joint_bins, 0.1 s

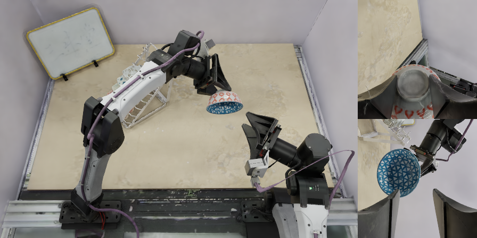R joints -5 18 30 -19 -61 -90, 194 -185 292, 55 83 -7, 14 -1 99, 50. L joints -39 123 120 -38 39 -50, 342 -133 247, 4 -86 -51, -15 -51 84, 47. Camera -165 15 963, 48 -1 -87, 0 -100 1

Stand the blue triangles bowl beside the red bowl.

128 128 128 127 128 127 148 131 124 127 125 124 137 11
